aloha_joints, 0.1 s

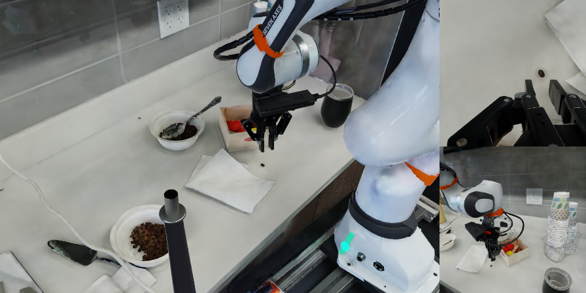R joints -20 -3 17 -160 4 148 13, 337 -18 63, -16 3 -99, 35 94 -3, 20. Camera -197 602 745, 58 -50 -65, -64 -77 2
[-0.346, -0.055, 0.294, -2.790, 0.072, 2.578, 0.225, 0.24]

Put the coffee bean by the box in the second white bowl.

[-0.340, -0.049, 0.294, -2.804, 0.102, 2.618, 0.177, 0.24]
